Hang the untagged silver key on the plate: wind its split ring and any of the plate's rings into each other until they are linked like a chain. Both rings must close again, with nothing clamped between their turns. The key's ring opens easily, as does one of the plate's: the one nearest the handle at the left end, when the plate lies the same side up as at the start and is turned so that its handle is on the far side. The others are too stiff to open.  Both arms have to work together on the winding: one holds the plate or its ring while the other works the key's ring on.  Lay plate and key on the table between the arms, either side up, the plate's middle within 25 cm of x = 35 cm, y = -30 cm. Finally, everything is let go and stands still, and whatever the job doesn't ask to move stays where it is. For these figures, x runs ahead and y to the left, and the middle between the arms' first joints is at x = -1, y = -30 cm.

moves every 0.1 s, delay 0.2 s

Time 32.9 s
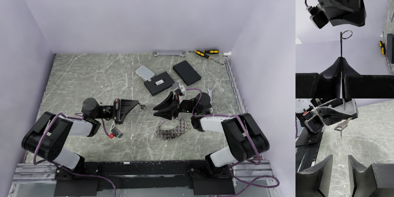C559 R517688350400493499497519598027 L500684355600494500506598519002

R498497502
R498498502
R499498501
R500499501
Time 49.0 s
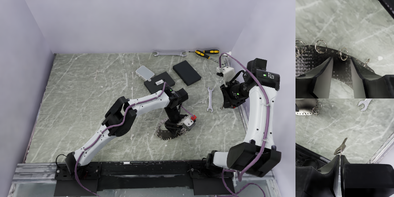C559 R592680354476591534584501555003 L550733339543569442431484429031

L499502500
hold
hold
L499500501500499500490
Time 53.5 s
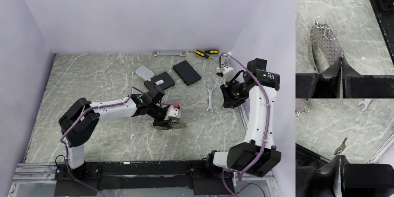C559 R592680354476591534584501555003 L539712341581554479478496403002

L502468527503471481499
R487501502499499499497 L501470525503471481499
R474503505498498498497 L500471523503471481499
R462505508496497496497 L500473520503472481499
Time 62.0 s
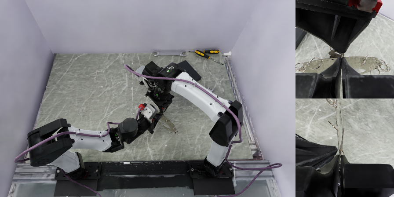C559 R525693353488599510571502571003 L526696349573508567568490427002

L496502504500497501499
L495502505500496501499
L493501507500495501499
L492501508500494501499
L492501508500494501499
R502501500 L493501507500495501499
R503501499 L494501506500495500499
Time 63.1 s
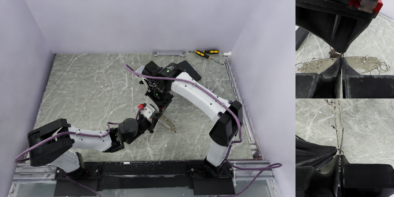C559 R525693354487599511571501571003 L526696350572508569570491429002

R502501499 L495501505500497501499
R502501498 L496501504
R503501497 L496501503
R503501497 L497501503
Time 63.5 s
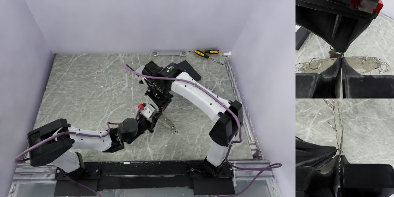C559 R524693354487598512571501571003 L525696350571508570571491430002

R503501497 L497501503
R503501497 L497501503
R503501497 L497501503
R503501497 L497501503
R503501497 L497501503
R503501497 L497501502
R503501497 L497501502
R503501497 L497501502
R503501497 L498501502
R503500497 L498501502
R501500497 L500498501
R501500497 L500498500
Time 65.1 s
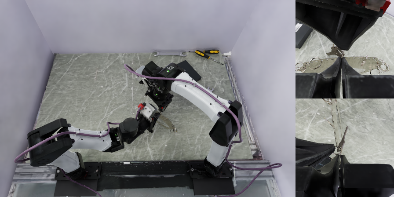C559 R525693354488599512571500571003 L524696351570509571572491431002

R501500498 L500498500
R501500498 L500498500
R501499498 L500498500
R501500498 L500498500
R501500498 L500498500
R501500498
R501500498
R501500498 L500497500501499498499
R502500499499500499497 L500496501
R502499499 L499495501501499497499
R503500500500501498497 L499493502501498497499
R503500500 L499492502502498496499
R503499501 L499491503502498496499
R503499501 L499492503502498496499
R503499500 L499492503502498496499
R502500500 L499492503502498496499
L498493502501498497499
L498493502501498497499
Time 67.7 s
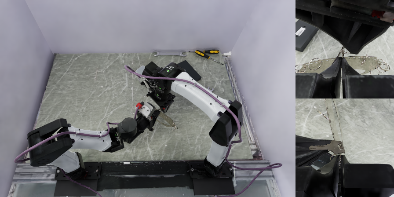C559 R527693353492599510571498570003 L524694352568505573573490433002

R494500506503500502497 L501502498
R495500505503500502497 L502501498
R495500505 L502501498
R496500505 L503501497
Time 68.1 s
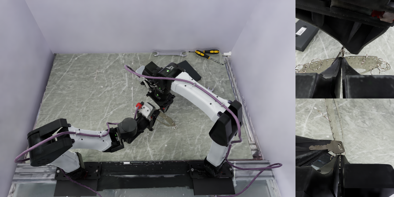C559 R527693353492599510572499570003 L524694353567505574574490433002

R496500504 L503501497
R497500504 L503501497
R497500503 L503501497
R497500503 L503501496
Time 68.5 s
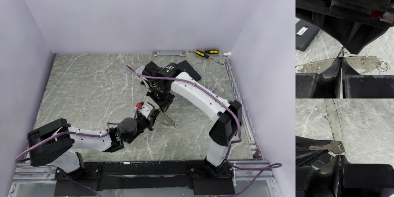C559 R527693354491599511572499570003 L523694353567505574574490434002

R498500502 L504501496
L504501496
L501501498503503505499
L499501501507504509499
L499501501509504511499
L500502501512504514499
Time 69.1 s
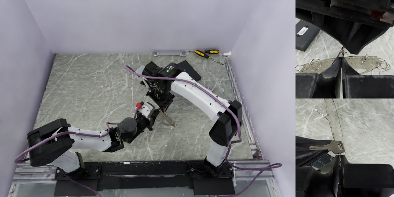C559 R526693354491599511571498570003 L523694353567505574574493433002

L501503500514505517499
R502500498 L502503499516505519499
R502499498 L502503499518505520499
R502499498 L502502499518505521499
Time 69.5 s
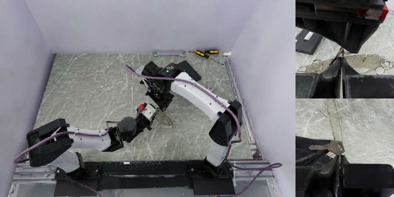C559 R526693355490599513571498570003 L522694354569505573572510431002

R502499498 L503502498519505522499
R502499498 L503502498519505522499
R502499498 L503502498519504522499
R502499498 L504503498519504522499
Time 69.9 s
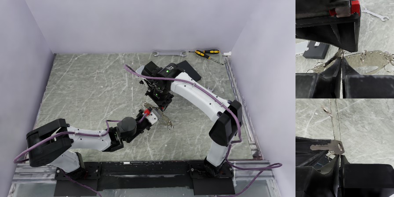C559 R525693355490599513571498570003 L522693354571506571565534432002

R502499498 L504503498520504522499
R502499499 L504503499520504522499
R502499499 L504504499520504522499
R502499499 L504504500515503517499
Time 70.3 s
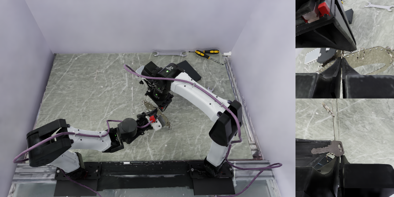C559 R525693355490599513571498570003 L522693354572506569554556438002

R502499499 L503505500510502512499
R502499499 L503505500506501508499
R502499499 L503505501503500505499
R502499499 L503505501502500504499
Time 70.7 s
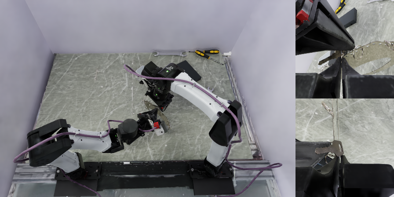C559 R525693355490599513571498570003 L522693354574507567545569443002

R502499499 L503505501502500503499
R502499499 L503505501
L502505501
L501503501
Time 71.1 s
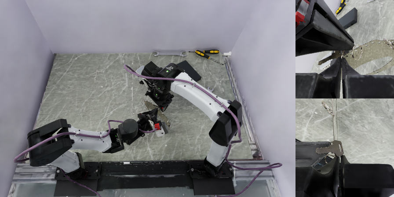C559 R526694354491599513572497570003 L522693353574507567543571444002

R498499500
R498499501
R498499501
R498499501
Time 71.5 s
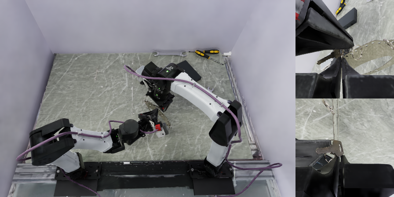C559 R527694354492599513572497570003 L523693353574507567543572445002

R498499500
R497499500
R497499500
R498499500
R498499500
R498499500 L499499500504500505499
R498499500 L499498500510500510499
R498499500 L500497500515500515499
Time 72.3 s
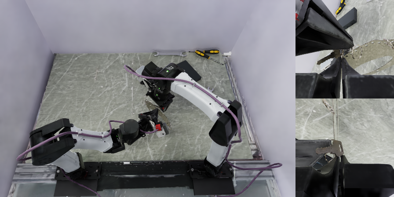C559 R527694354492599513572497570003 L523693354574507567543572445002

R498499500 L500496499519501518499
R498499501 L500495500521501519499
R498499501 L500494500521502519499
L500493500522502518499
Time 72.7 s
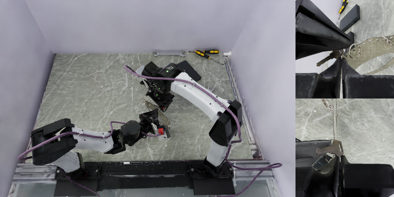C559 R526694354491599512572498570003 L523694353573509567531584455002

L500492500522502518499
L500491499523502518499
L500490499523502517499
L500489499523502516499
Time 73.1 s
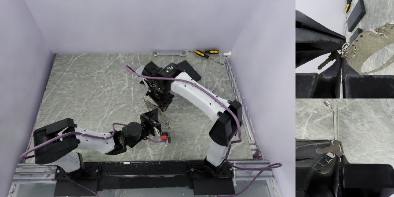C559 R526693355491599513572498570003 L523694353573511567513595470002

L500489499523503516499
L500488499524503516499
L500488498524503515499
R500501498 L500488497519503510499
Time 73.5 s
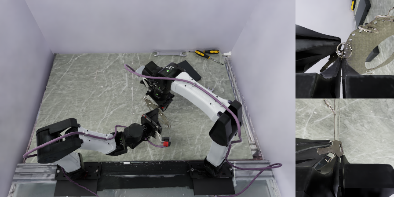C559 R526693355491599513572497570003 L523694354572513568494599488002

R499501497 L499488497513503505499
R499501497 L499488497509503500499
R499501497 L499488497506503498499
R499501497 L499488497505503496499
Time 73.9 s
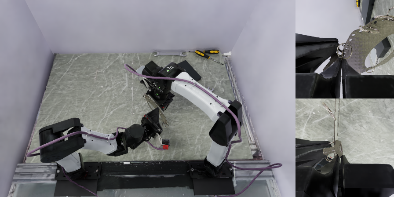C559 R526693355491599514572497569003 L524694354572513569482598500002

R499501497 L499488497504503496499
R499501497 L499489497504502495499
R499501497 L500489497503502495499
R500501498 L501490498502502495499
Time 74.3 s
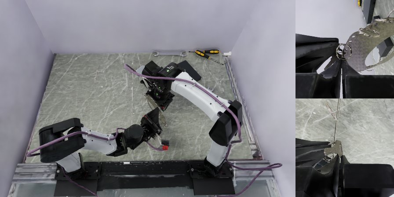C559 R526693355491599513572497570003 L523694353572512568481598503002

L501490499501501496499
R501502499 L502491499501501496499
R501502499 L502492500501501497499
R501502499 L502492499500501497499
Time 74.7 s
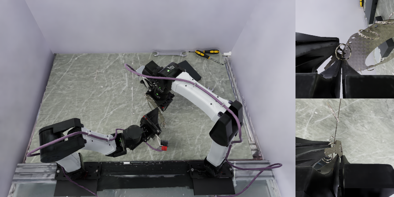C559 R526693355490599513572498570003 L523693353573510568482598504002

R501502499 L502493500
R500502500 L501493500
R500502500 L501493500
R500502500 L500493500
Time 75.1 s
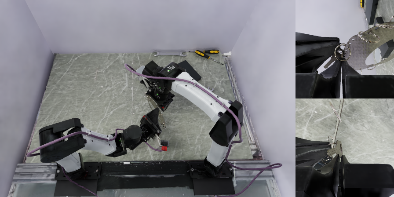C559 R526693355490599513572498570003 L523693353573510567483598504002

R499502500 L500493500
R499502501 L500494501
R499502501 L500494501
R500502501 L500494501
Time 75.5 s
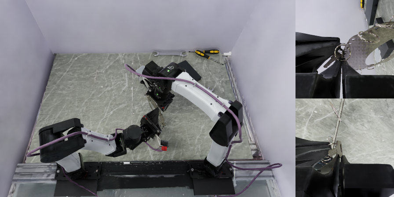C559 R526693354490599513572498570003 L523693353573510567484599503002

R500502501 L500494500
R499502501 L500495501
R499502501 L501495501
R500503501 L501496501
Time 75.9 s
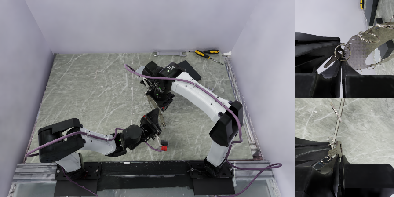C559 R526692354490599513571498570003 L523693353574510567484599503002

R500503501 L501496501
R500503501 L501496501
R500503501 L501496501
R500503501 L501496501
R500503501 L501496501
R500503501 L501496501
R500503501 L500496501
R500503501 L501496501
R500503501 L500496501
R500503501 L500498501
R500503501 L500499501
R500502501499500500514
R500501501499500500505
R500500501499500499507
R498497507 L501515496498502505499
R495493513506501502508 L505527490496505509499
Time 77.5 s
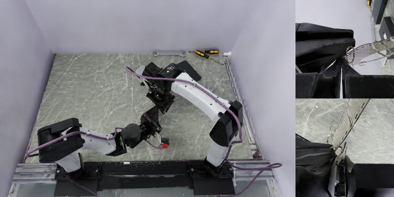C559 R528693351492599507571500571007 L522685356570500571492599507002

R494490515507501502505 L507529489495506510499
R494488516508501504505 L506530490490505504499
R492485517510501505500 L504531492484505498499
R492486519513501508500 L503530493479504493499
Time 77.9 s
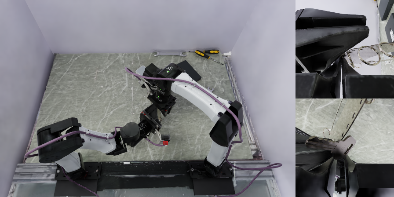C559 R529693349495600504571501571014 L522685356570499571493599507002

R491487520516501511500 L502530494475503490499
R492487521518502513500 L501528495474503488499
R491486521520502515500 L501527495473502487499
R491484523521502516500 L499526497472501487499
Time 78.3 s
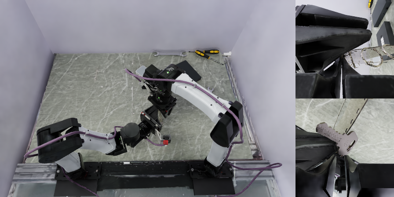C559 R530694347493600505570502571015 L523686355572500569508599492002

R491485524522503515500 L499528497472500487499
R492485526522503515500 L499528498471500488499
R493484527522504515500 L499528498471500488499
R493484527522504515500 L499528499471499488499
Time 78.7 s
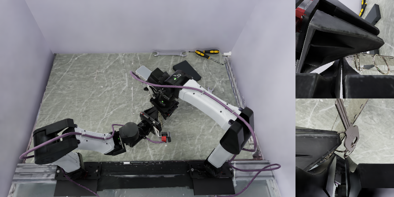C559 R529694346484598512570503572015 L523686353573499568527592473002

R493483528522504514500 L498528500471499488499
R493482528523505514500 L497528502471498488499
R493481528523505514500 L496529503471498488499
R494481528523505515500 L495529503471497488499
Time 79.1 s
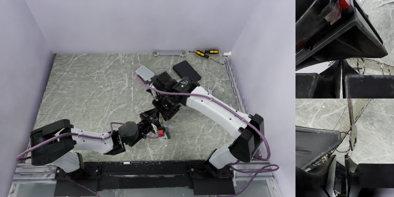C559 R530695345475595519569504572015 L524687352575499566542578454002

R494479528523505515500 L495528502471497488499
R494479529523505515500 L495528502471498488499
R494478529522506514500 L495528502471498488499
R494478529522506514500 L495528502471498488499
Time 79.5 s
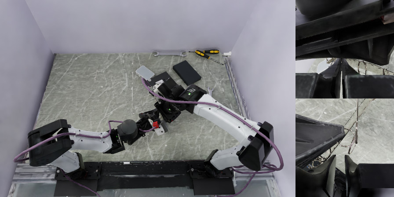C559 R530696345467591526569504572015 L524687352575499566555557439002

R494477529522506514500 L496529501471498488499
R494476529523506515500 L496530501470498489499
R494475529523506515500 L495530501470497489499
R494474529523507515500 L495529501470497488499
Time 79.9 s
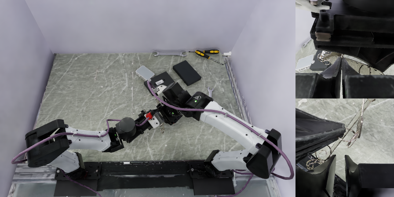C559 R530697344460586533569505573015 L525687352575498566563532430002

R494473530523507515500 L495529500470497488499
R495473530523507515500 L495529500470498488499
R495472530523508515500 L494529501470498488499
R496471529523508515500 L494530501470498488499
